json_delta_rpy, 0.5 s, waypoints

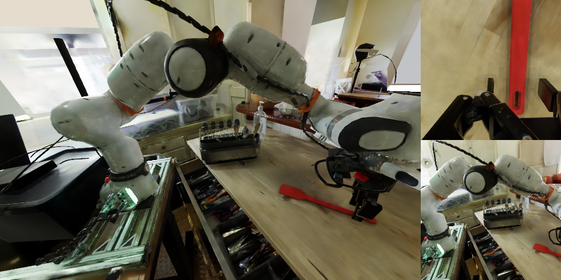R 726 -212 26, -3 1 -100, 68 73 -1, 52. Camera 291 -451 451, 5 90 -43, 99 -11 -11

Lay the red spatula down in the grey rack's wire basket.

{"arm": {"position": {"x": 8.8, "y": -2.9, "z": -14.2}, "rotation": {"roll": -0.5, "pitch": -1.4, "yaw": 0.0}}}
